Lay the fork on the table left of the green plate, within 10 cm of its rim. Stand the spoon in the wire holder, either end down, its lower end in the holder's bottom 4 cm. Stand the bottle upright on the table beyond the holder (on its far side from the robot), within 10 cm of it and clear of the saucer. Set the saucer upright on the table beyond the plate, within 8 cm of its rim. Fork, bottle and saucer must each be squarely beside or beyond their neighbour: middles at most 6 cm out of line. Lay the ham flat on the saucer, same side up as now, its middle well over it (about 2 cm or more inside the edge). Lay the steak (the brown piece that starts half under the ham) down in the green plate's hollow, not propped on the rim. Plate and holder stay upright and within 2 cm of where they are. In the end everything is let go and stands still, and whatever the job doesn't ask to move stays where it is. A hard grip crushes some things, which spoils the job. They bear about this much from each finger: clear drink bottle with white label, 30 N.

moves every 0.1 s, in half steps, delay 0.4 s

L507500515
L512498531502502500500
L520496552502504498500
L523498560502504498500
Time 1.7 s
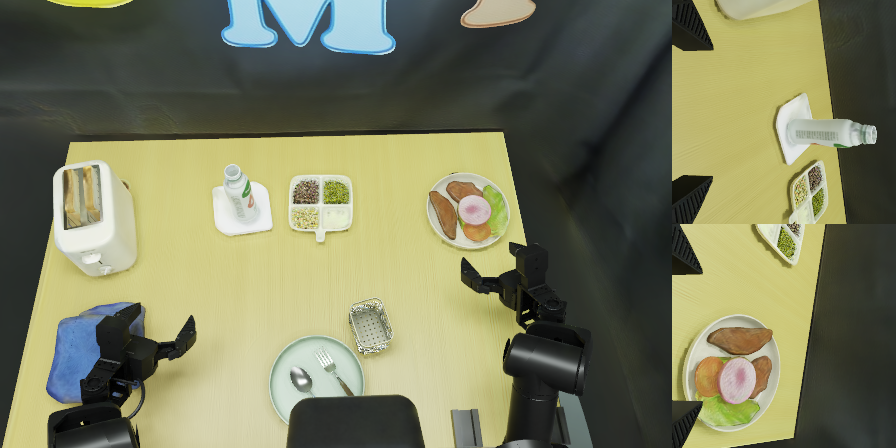C564 R577766365473557577595501533108e579759243 L411767333518557580597501477108e415754207

L529494567504506498500
L529496567504506498500
L527496566
L527496564502504498500
L527494566504506498500e483502561
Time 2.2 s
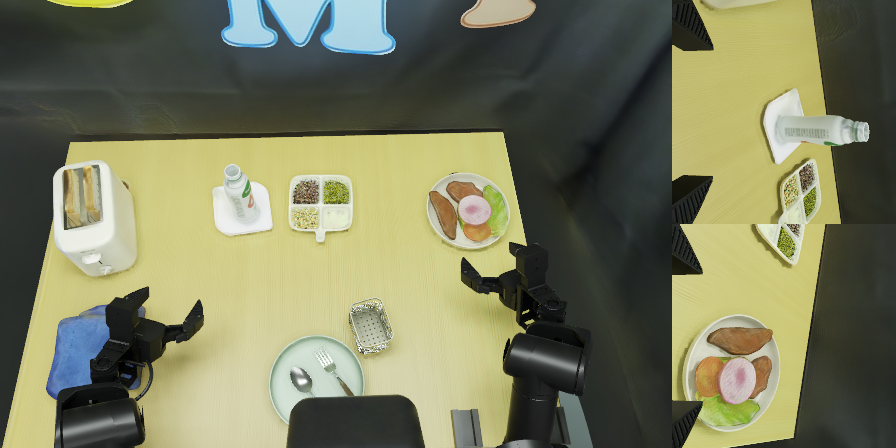C564 R577766365473557577595501533108e579759243 L416767344521556580597501474108e412756217

L525496566504506500500e485500561
L527498564502506500500
L529496567502506498500
L527496566
L525496566504504498500
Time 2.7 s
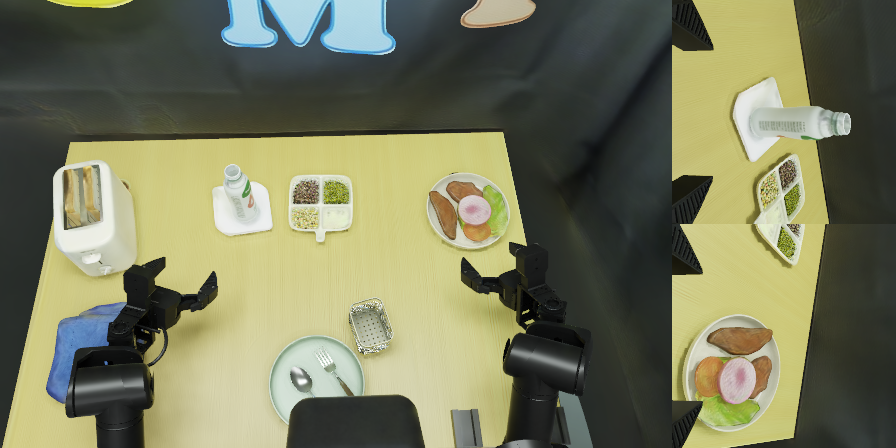C564 R577766365473557577595501533108e579759243 L422766360524554581596501471108e410758232

L517496539
L513500535
L515498539500502500500
L517496541
L510498525
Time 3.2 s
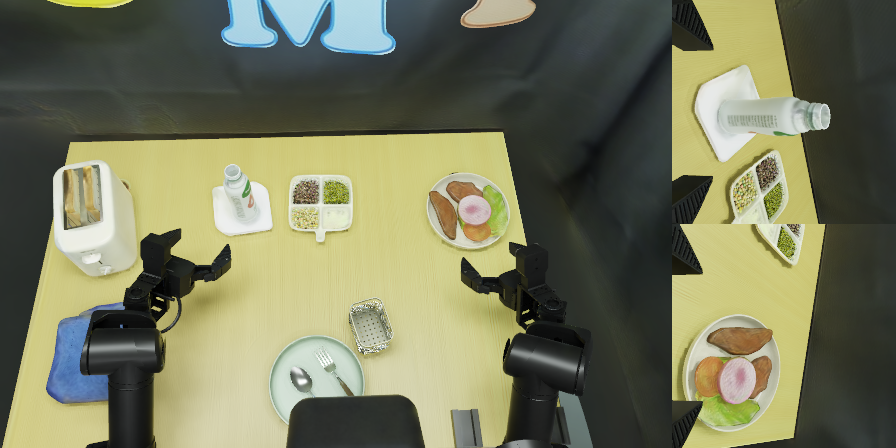C564 R577766365473557577595501533108e579759243 L428765374528551581594500467108e409758245

L508498521502502500500
L508498521
L508500521
L507498517
L507498515502502500500
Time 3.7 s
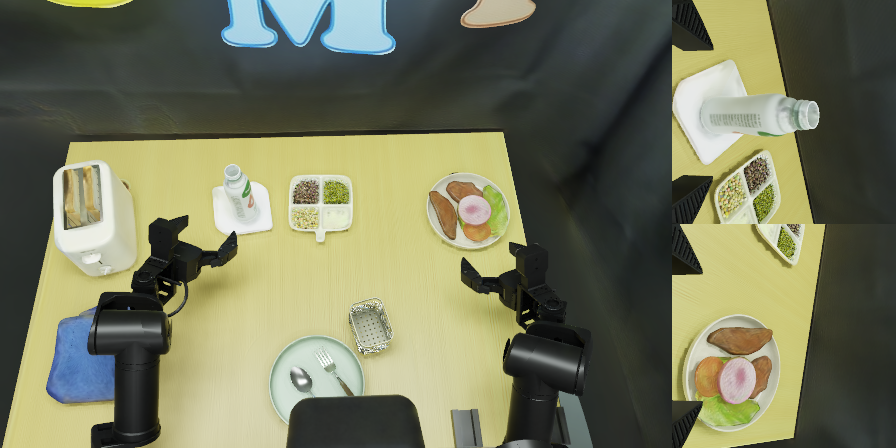C564 R577766365473557577595501533108e579759243 L431765382529551581594500466108e410757252

L507500515
L507502513
L505498512
L505498510
L504500506
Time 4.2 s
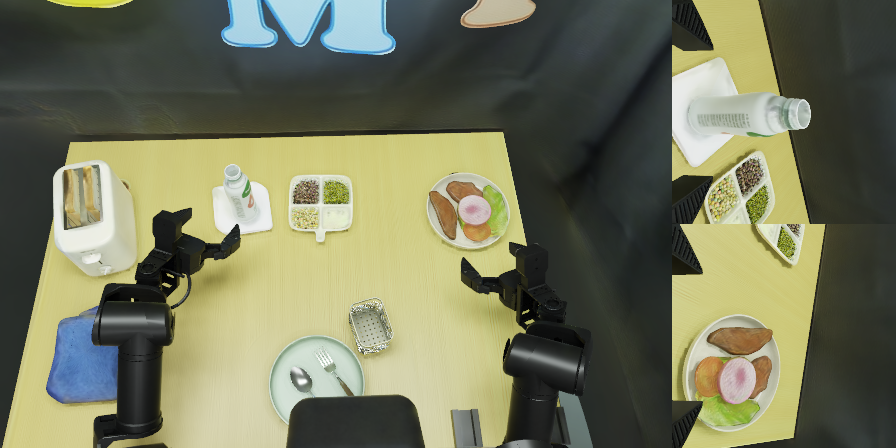C564 R577766365473557577595501533108e579759243 L432765386530550581594501465108e410756255

hold
hold
hold
L507504517
L512508531
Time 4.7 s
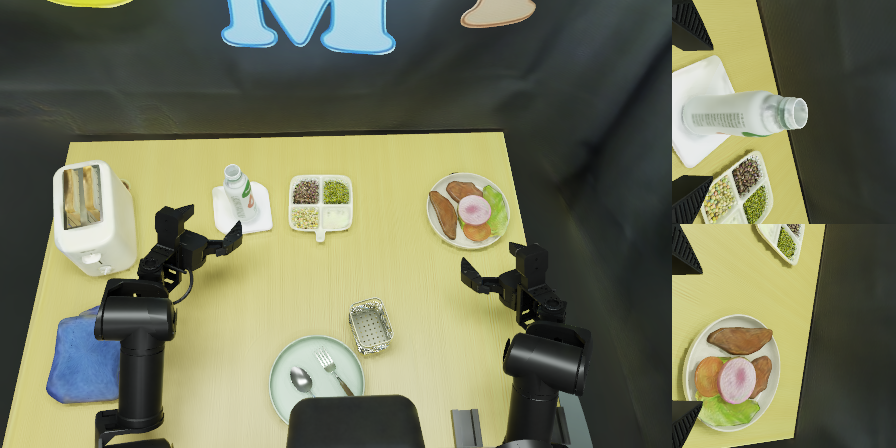C564 R577766365473557577595501533108e579759243 L433765387530550581594501465108e411755258

L520512548500502498494
L525516558500502498494
L527518560498502498494
L527518560498500500493
L522514554500500500495
L520512546
L508508525500500500488
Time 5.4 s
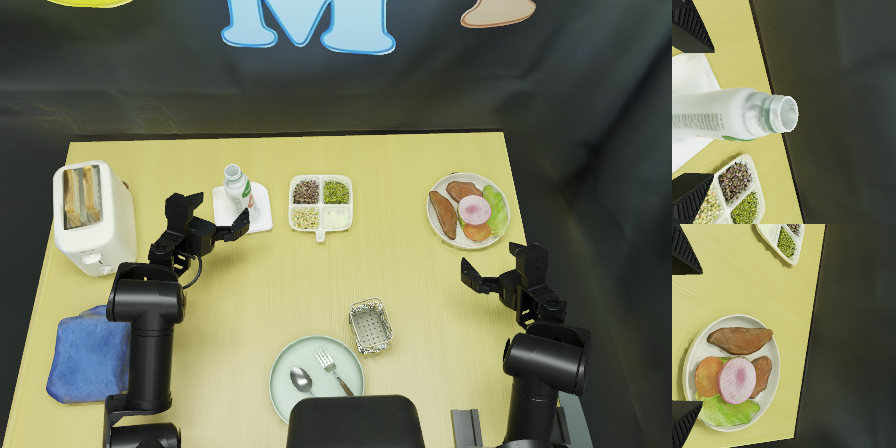C564 R577766365473557577595501533108e579759243 L438768399531550581593500464103e414754265

L503502508500500500488
L500502502500500500488
L500500500500500500488
L502500500500500500488
L502500500500500500488
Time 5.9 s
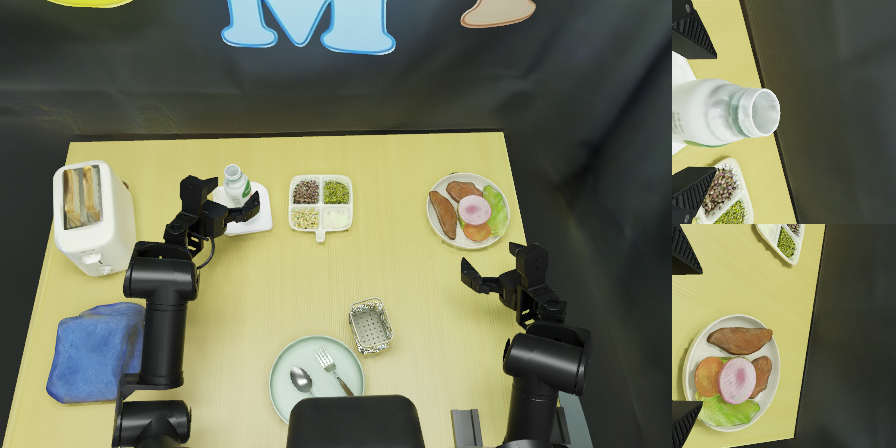C564 R577766365473557577595501533108e579759243 L441770408531550581593500464094e417751273

L502500500500500500488
L500500500500500500488
L500500500500500500488
L500500500500500500488
L500500500500500500488
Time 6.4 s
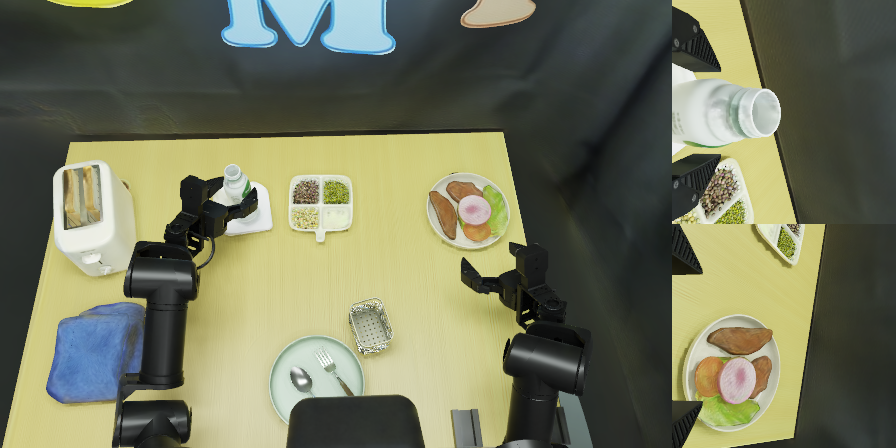C564 R577766365473557577595501533108e579759243 L441771408531550581593500464074e417751273

L500500500500500500488
L500500500500500500488
L500500500500500500494
L500500500500500500494
L500488500500500500494
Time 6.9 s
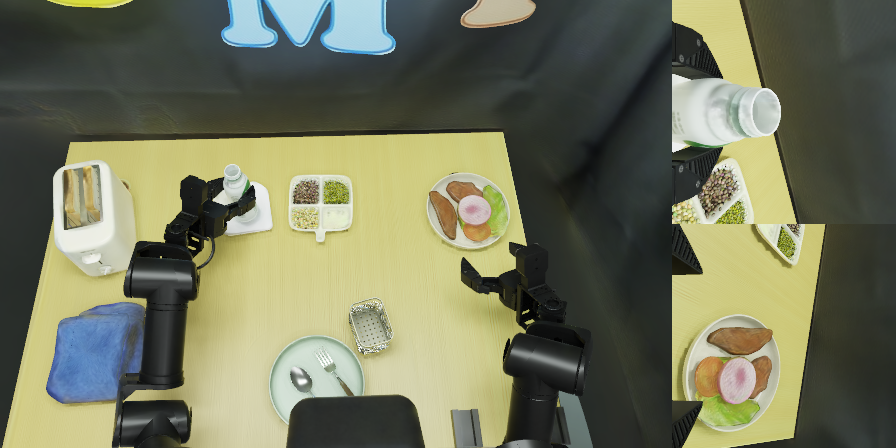C564 R577766365473557577595501533108e579759243 L441771408531550581593500464061e417751273

L500476500500500500504
L506454498
L510442495
L521432490
L529430484
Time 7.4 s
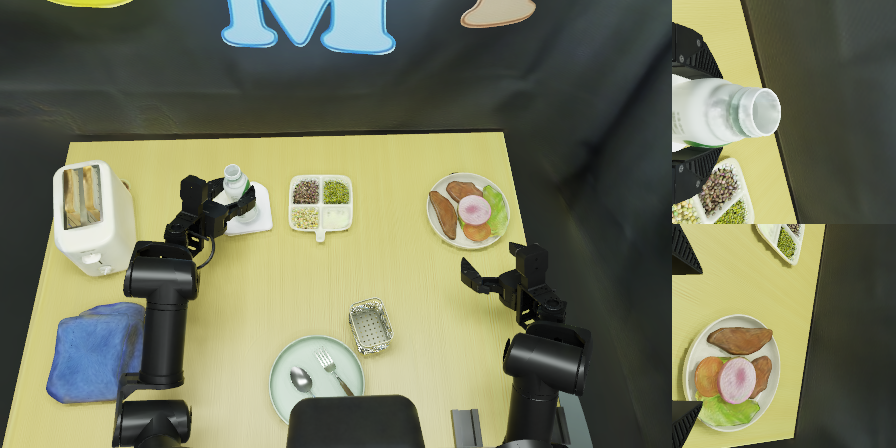C564 R577766365473557577595501533108e579759243 L441769408531550581593500464061e418751274

L523452490
L508478499e492494503
Le490496501
L494500502
hold
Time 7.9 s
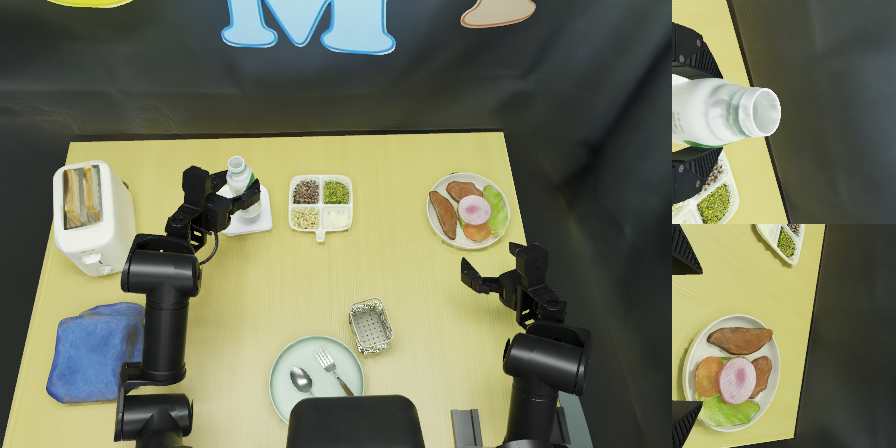C564 R577766365473557577595501533108e579759243 L446756405531550581593500464061e418750276

hold
hold
hold
hold
hold
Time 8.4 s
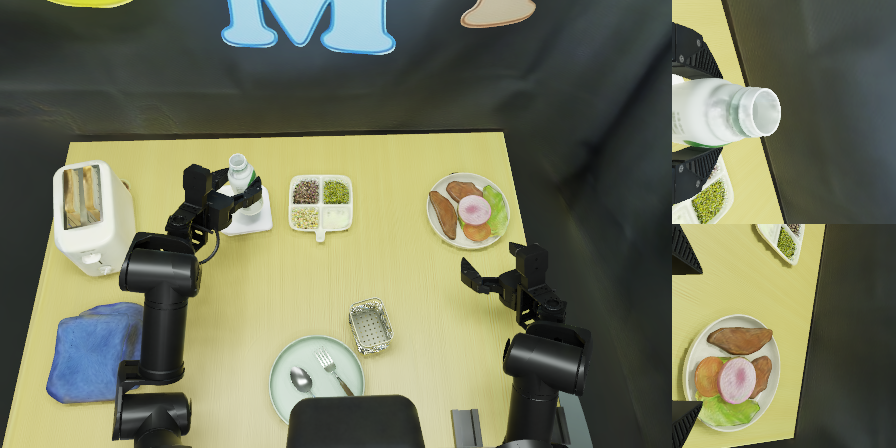C564 R577766365473557577595501533108e579759243 L446756405531550581593500464061e418750276

L517500491500502500500
L531500482500506500500
L554504472500510500500
L567506467500512500500
L573506464498512500500
L569504463500512500500
L571502466500512498500
L571506464500512498500
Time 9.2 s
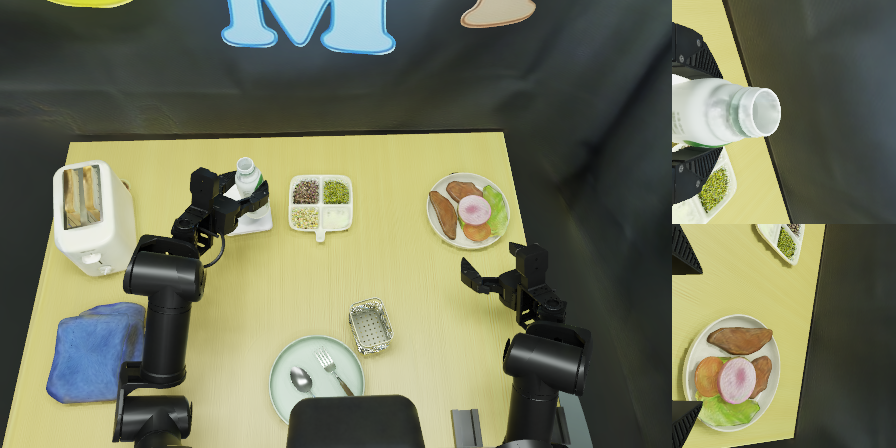C564 R577766365473557577595501533108e579759243 L455756401535550579591500459061e418751275

L571504464500512500500e503506490
L569506463500512500500e499504492
L565506465500512502500
L565506465500512500500
L569504463500514500500
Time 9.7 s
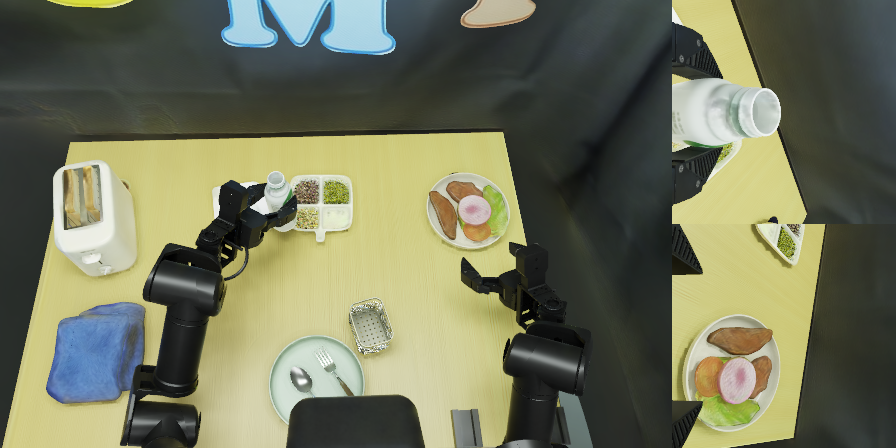C564 R577766365473557577595501533108e579759243 L470756393543550576587500451061e421753272

L571504462500514500500
L571504464500512500500
L571504464498512498500
L569504463498512500500
L569502463500512500500e504500502
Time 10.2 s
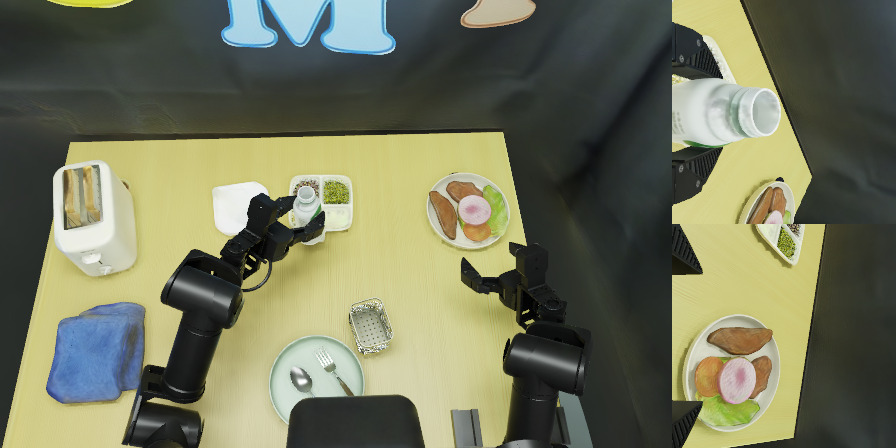C564 R577766365473557577595501533108e579759243 L487757384551550570581501441061e423754271

L569500463502512500500e502498504
L565502465502512500500
L567502465500512500500
L569502465500512500500
L563512467500510500500
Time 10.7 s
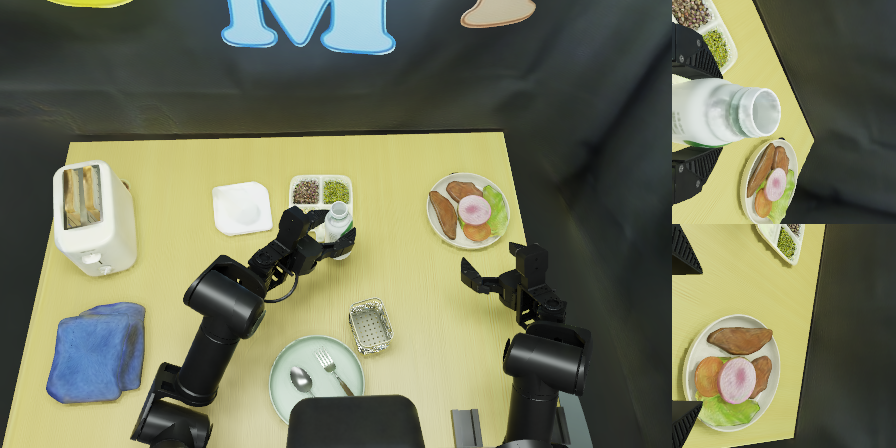C564 R577766365473557577595501533108e579759243 L503758376557550565575500434061e426755271

L554522472500508498500
L538524479500506498500e494500498
L523530486e486498499
L510532495
L513530493
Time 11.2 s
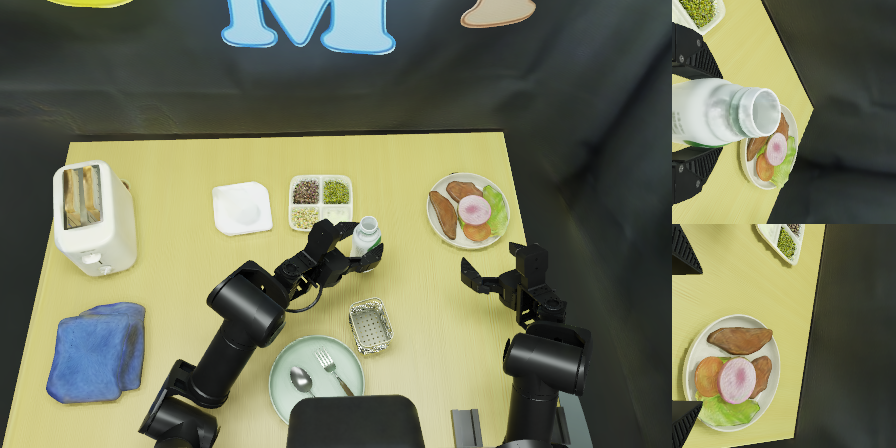C564 R577766365473557577595501533108e579759243 L519761368563550559568500427061e429756271

L509526493
L507522493
L506518494498502502500e490496503
L504512496e487494507
L500508502
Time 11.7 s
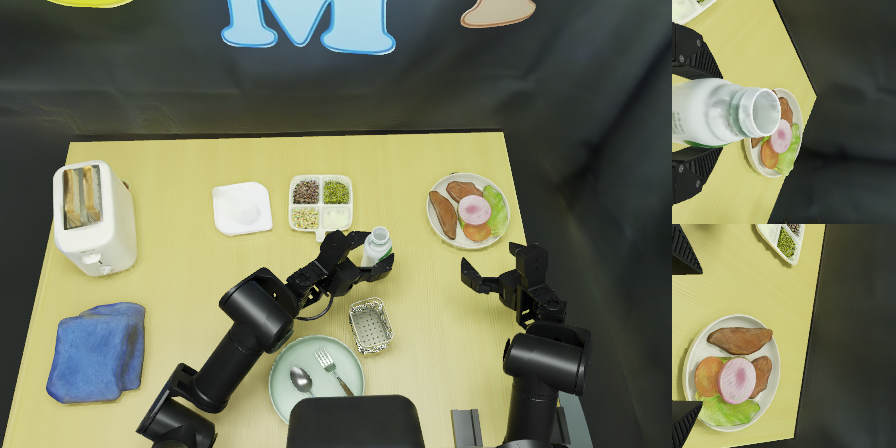C564 R577766365473557577595501533108e579759243 L523766366564549559567500426061e428756270

L500510500
L500516500
L500516498
L500512496500500500527
L498506498500500500527e490498499
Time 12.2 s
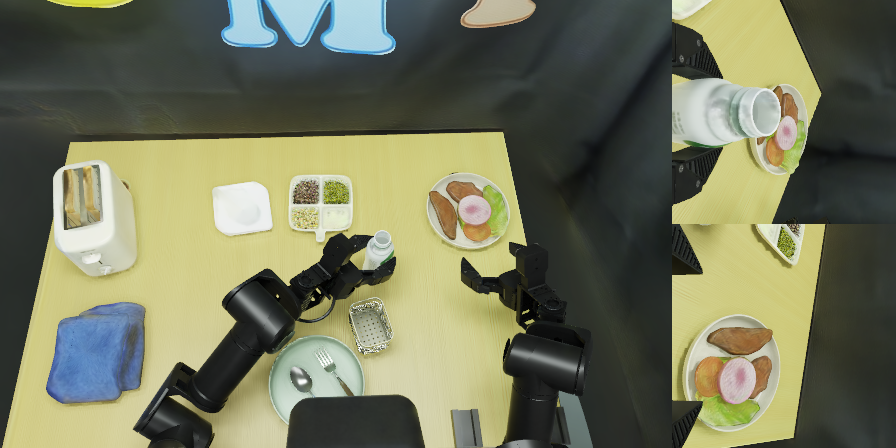C564 R577766365473557577595501533108e579759243 L524769365565550558567500425061e426756270

L500506498500500500523e492496503
L500502500500500500510
hold
hold
hold
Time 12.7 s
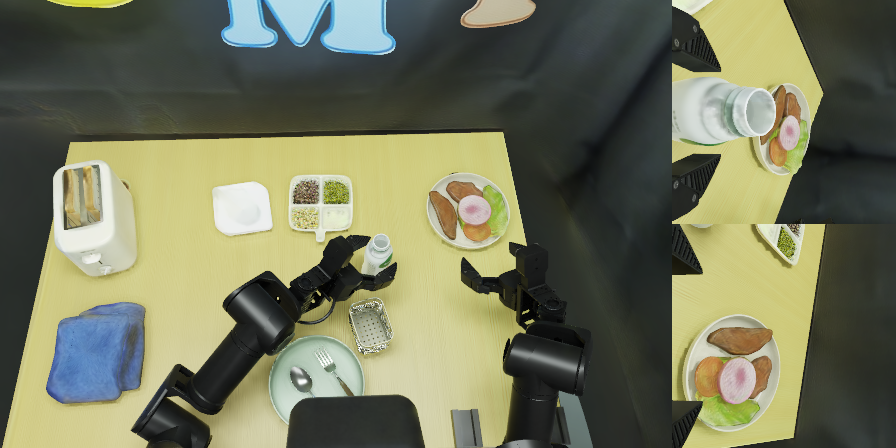C564 R577766365473557577595501533108e579759243 L524771365565550558567500426085e425756269

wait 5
L489492491
L477482482
L462472471
L457466462
L453462460
L455462462
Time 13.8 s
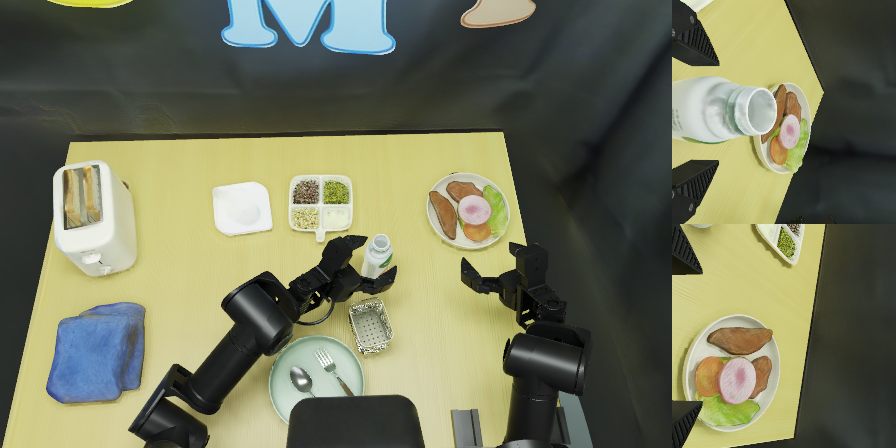C564 R577766365473557577595501533108e579759243 L522770363565550557566500425087e423756268

L446470470504498506500
L438478477505498512500
L434494497506498521494
L435508515508498527494
L436518527510500531490
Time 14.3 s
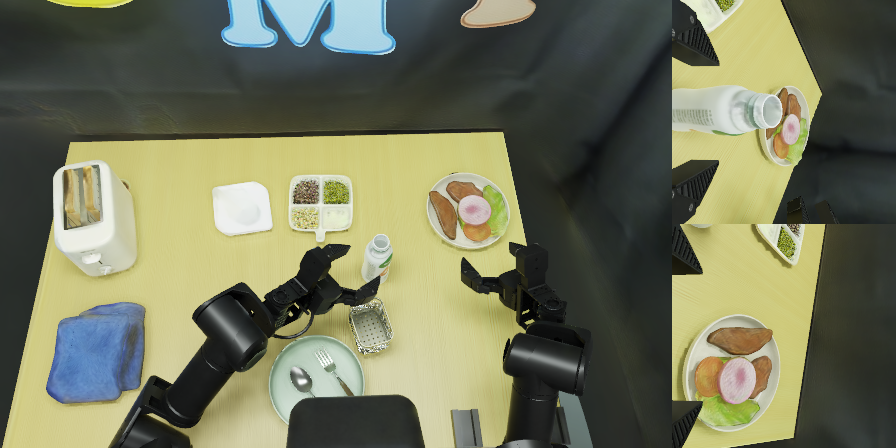C564 R577766365473557577595501533108e579759243 L511762354564551558567501425087e415755264

L442522525510500531493
L440526525509500533491
L442526525509500535494
L440526527511500535491
L442526525511500533493
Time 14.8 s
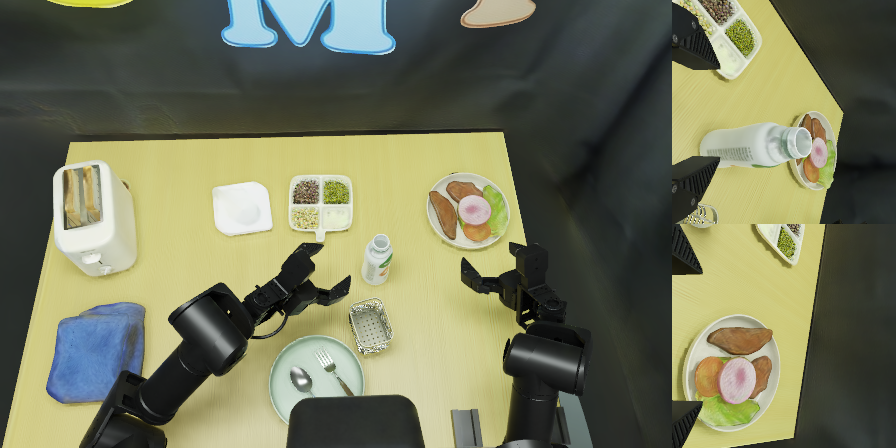C564 R577766365473557577595501533108e579759243 L496763356552559562566519427080e406750266

L440528525509500535491
L440526525509500535493
L440526527509500535491
L438528525507498535493
L438528525507498535491
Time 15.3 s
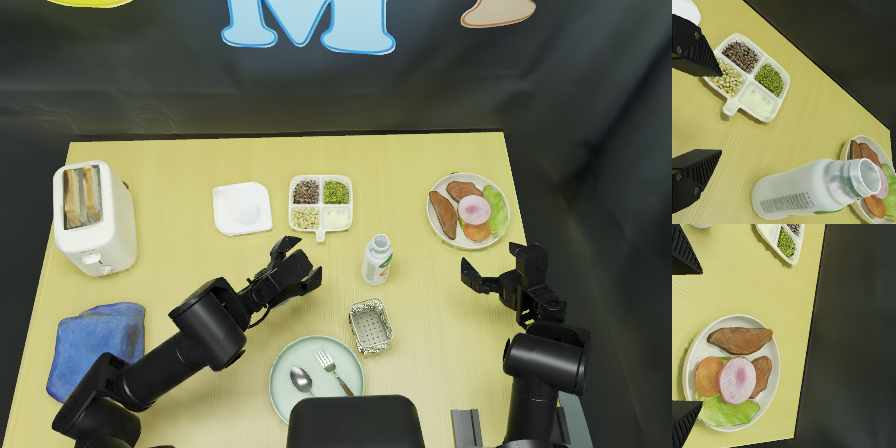C564 R577766365473557577595501533108e579759243 L479770364531566569555546431068e397739272

L438528525509500533493
L438528525509500533491
L438528525509498535493
L438526527509498535491
L438528525507500533493e496470520
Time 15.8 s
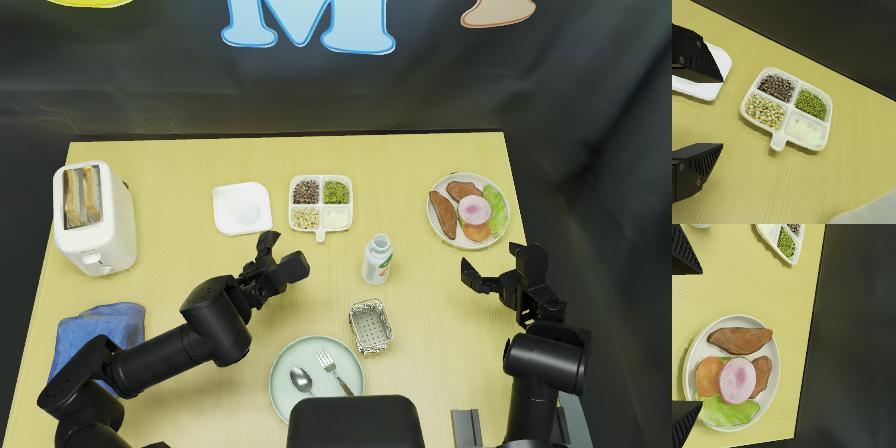C564 R577766365473557577595501533108e579759243 L464776371511566575539566436056e393731278

L461518515504500520500
L467516515505500516494
L466518519505500516495
L465522517503498518500
L479512510503500510500
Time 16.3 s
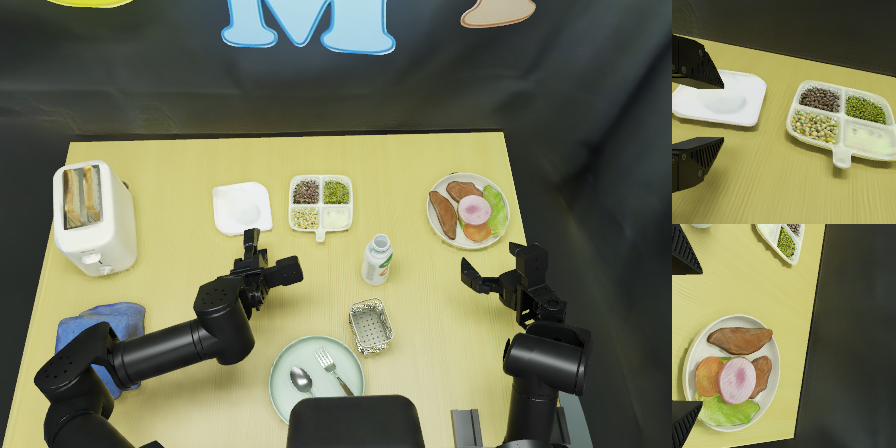C564 R577766365473557577595501533108e579759243 L450782377493561579521578442046e392725282

L491514509502500504500
L491516513502500504500
L491520511
L495516508
L495512510500500502500
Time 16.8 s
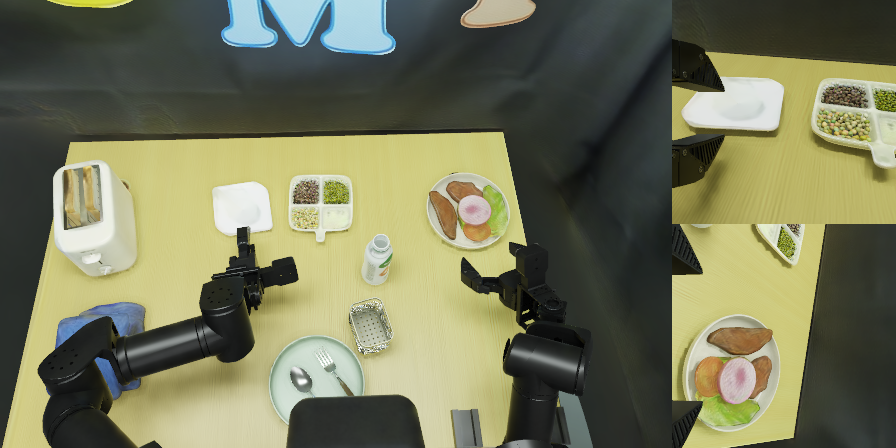C564 R577766365473557577595501533108e579759243 L444785381487557581513582445042e392724283

L495512508
L497512508500500502500
L495510508
L500508506500500502500
L500504502
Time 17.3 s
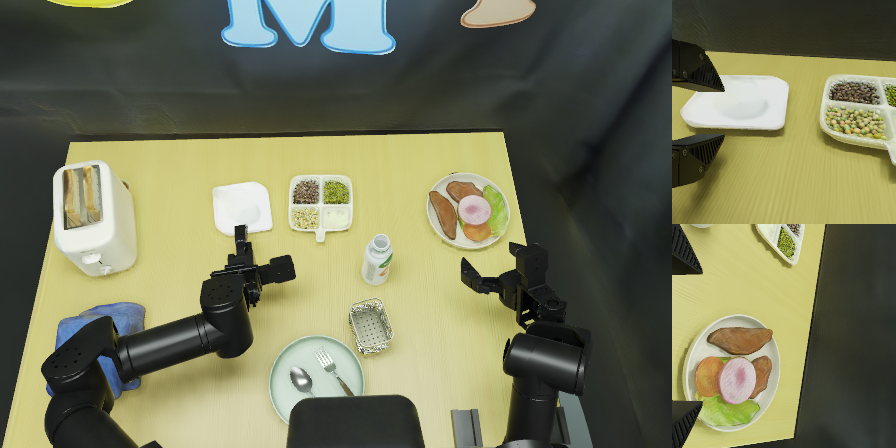C564 R577766365473557577595501533108e579759243 L442788383486556581511583445042e393724284

hold
hold
hold
L500512506502502502486
L499522510502504502486
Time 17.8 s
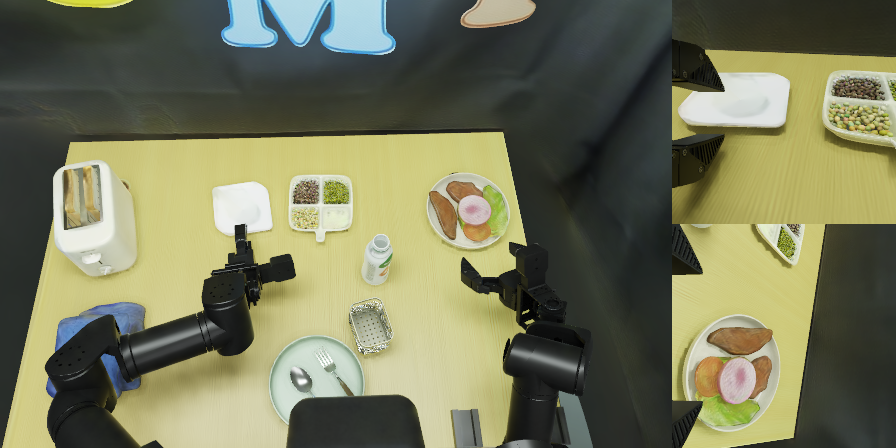C564 R577766365473557577595501533108e579759243 L442790384485556581511583445042e394725284

L497532510500502500486
L495536510498500500493
L497528516
L494516520
L494508524
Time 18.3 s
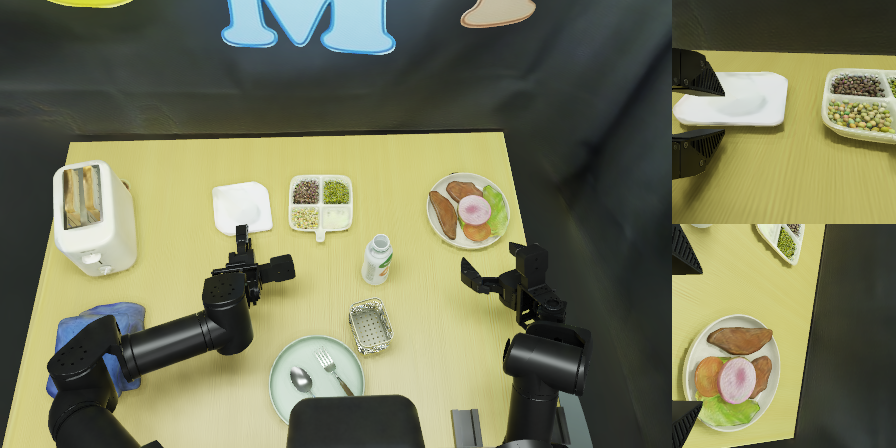C564 R577766365473557577595501533108e579759243 L441793386486555582509583445029e395725284

L494504528
L495504516500500500474
L498504504500500500474
L498502500500500500482
L498504498498500500494
